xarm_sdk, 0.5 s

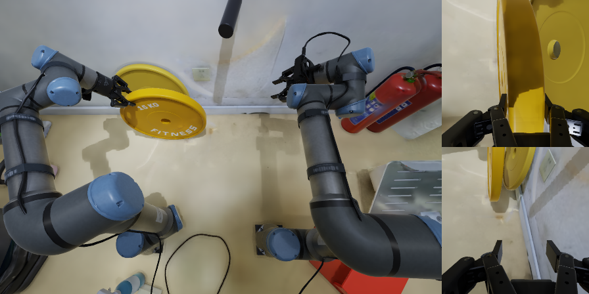R 596 -278 432, 27 65 -71, 96 -13 24, 61. L 584 349 380, 20 -42 -88, 98 12 17, 47. Camera 73 -65 1026, 40 1 -92, 1 -100 -1
right.set_servo_cartesian([595.8, -278.3, 431.9, 161.2, -41.6, 94.8])
right.set_gripper_position(588)
left.set_servo_cartesian([584.5, 348.6, 379.8, 169.4, 26.0, 92.2])
left.set_gripper_position(460)

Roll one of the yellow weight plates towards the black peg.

right.set_servo_cartesian([602.9, -277.6, 428.4, 161.2, -41.6, 94.9])
right.set_gripper_position(584)
left.set_servo_cartesian([585.5, 324.0, 386.5, 168.9, 22.1, 92.0])
left.set_gripper_position(76)
